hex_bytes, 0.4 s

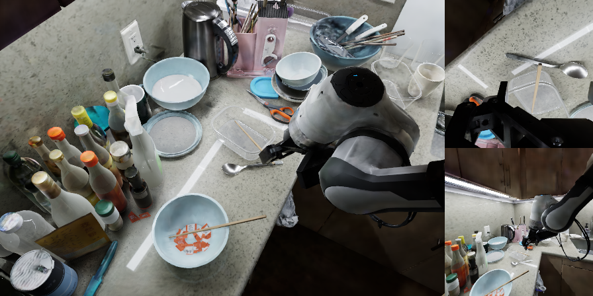R 152 626 415, -11 95 28, -92 1 -39, 88. Camera 790, 0 82 57, 100 0 0

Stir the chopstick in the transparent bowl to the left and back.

77F7ED87D7EC7F27F5000
